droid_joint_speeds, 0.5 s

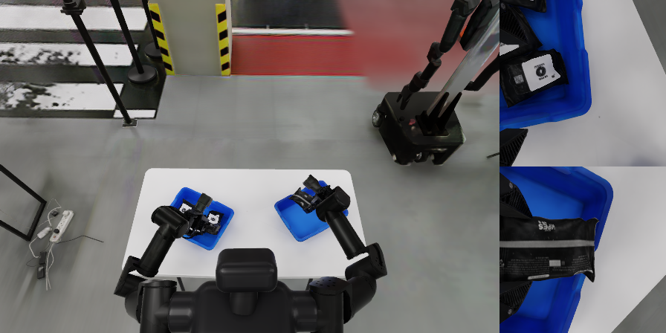R joints -37 -43 34 -89 4 60 55, 551 -316 129, 34 19 -92, 73 -67 12, 72. L joints -22 32 -18 -120 44 89 2, 456 168 138, 43 -27 -86, -55 -83 -1, 94. Camera -120 -17 1431, 57 0 -82, 1 -100 0

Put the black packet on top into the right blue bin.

[-0.10, 0.20, -0.09, 0.47, 0.06, 0.15, -0.26, 0.70, 0.20, -0.13, 0.40, 0.23, 0.82, 0.00, 1.05, 0.09]
